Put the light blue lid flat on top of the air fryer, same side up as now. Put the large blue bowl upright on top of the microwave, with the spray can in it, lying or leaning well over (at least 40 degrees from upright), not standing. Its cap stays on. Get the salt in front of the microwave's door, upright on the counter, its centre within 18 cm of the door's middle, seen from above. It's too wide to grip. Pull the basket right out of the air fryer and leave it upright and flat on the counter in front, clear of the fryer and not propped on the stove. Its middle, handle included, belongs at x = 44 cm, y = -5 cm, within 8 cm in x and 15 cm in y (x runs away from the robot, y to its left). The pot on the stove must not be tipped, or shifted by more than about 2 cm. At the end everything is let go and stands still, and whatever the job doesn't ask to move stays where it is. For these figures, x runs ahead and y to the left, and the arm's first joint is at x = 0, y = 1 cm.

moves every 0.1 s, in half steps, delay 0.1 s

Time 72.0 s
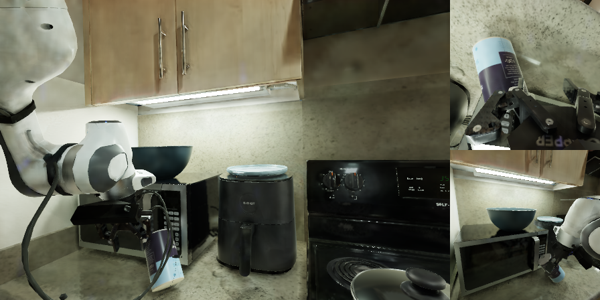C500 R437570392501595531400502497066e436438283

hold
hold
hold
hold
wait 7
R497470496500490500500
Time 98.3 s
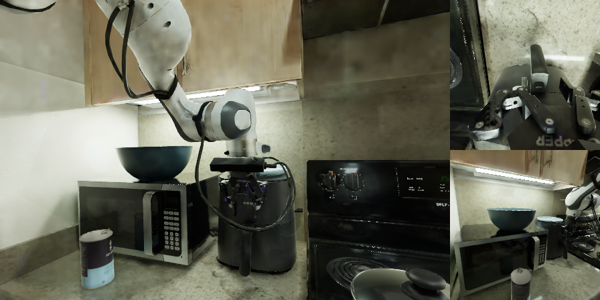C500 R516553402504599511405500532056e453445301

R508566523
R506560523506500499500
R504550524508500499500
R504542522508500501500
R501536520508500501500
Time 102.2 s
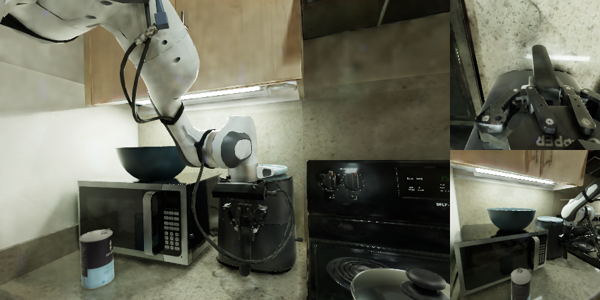C500 R517569405505599512406500533034e456450309

R475494425
R464492401
R457490384
R459490391
R458488389
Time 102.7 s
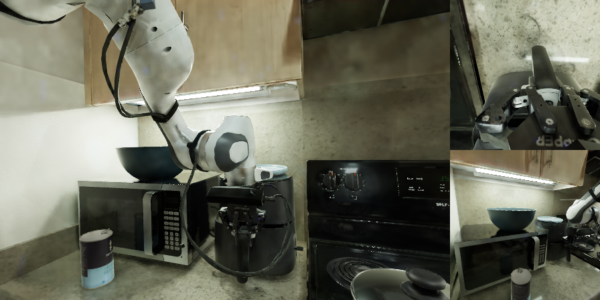C500 R514570398505599514406500534034e454447304

R458490386
R462488399
R461486395
R461484393
R465482405
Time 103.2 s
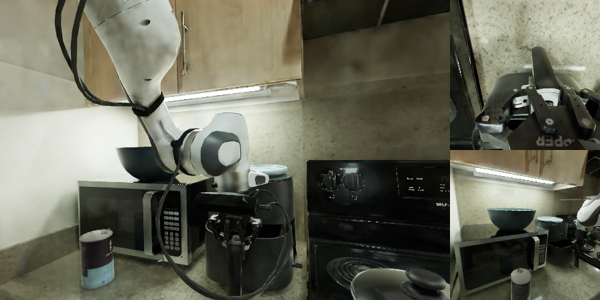C500 R508571381504599513406499533034e451441291

R465478403
R463476403
R467474414
R466472410
R464470409506504497490
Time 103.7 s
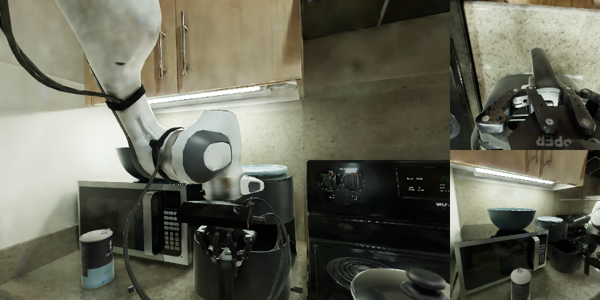C500 R502572365503599511405500531034e447438279

R470470420506504497490
R466470419506504497490
R464472421506504497490
R471472436506504497490
R470474442507504495490
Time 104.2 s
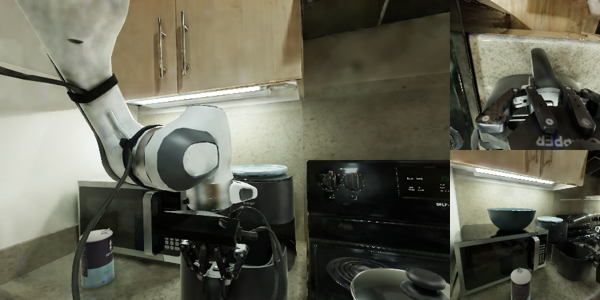C500 R496572351503599510405499531034e443437267

R474474454507504495490
R477476459507504495490
R480478465505504495490
R486478476505504495490
R489482482505504495490
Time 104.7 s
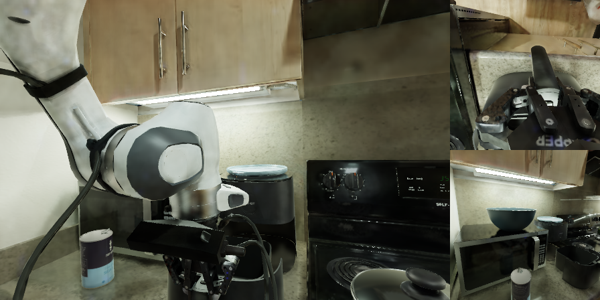C500 R491573342503599511405499532034e438438257

R491484485505504495490
R493488485503504495490
R493490485
R491494483
R491494483
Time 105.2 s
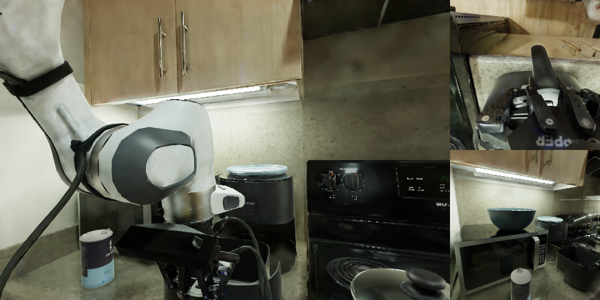C500 R489573339503599512405499532034e435439253

R493494485
R494494487
R496494489
R496494490
R499494492
